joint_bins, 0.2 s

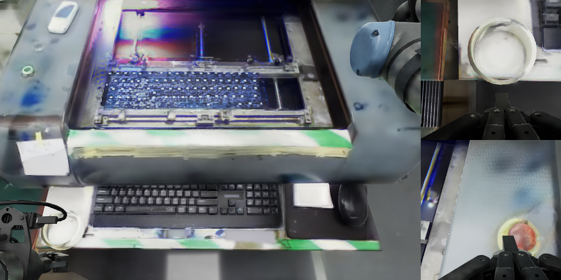R joints -106 -93 -105 -37 91 -11, 566 -578 257, 54 -15 -83, -13 -99 10, 0. L joints -69 -67 -153 -33 79 33, 351 210 39, 34 -8 -94, -25 -97 -1, 0. Camera 141 -31 700, 50 -20 -84, -29 -95 5

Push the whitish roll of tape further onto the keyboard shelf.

146 140 128 92 119 150 1 124 118 130 137 129 124 0
